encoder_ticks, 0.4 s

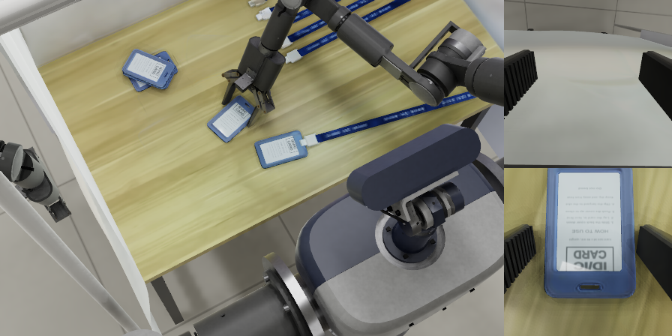R joints -46 95 70 -52 41 93 -86, 519 -7 14, -15 47 -87, 96 29 -1, 72. L joints 18 44 120 102 -73 -127 48, 455 422 226, 25 -2 -97, 97 6 25, 74. Camera -137 310 1518, 32 -17 -93, -48 -88 0
1525,3127,2840,1462,2509,3111,1071,72,2249,2547,3414,3209,1216,606,2589,74

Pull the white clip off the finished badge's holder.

1543,3120,2833,1423,2533,3147,1108,75,2248,2551,3414,3213,1216,604,2585,74
